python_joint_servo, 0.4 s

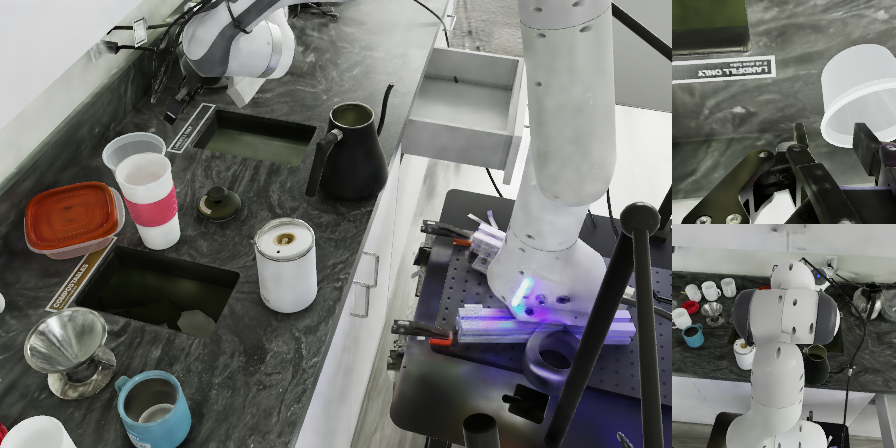R joints 0 18 -3 -120 40 169 -40, 700 -64 130, 55 8 -83, -2 100 8, 40. Camera 121 816 830, 20 -68 -70, -96 -28 0
arm.servo_j([0.001, 0.317, -0.060, -2.089, 0.696, 2.947, -0.706])
arm.gripper.move(0.040)

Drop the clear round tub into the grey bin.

arm.servo_j([0.016, 0.418, -0.049, -1.989, 0.708, 2.993, -0.682])
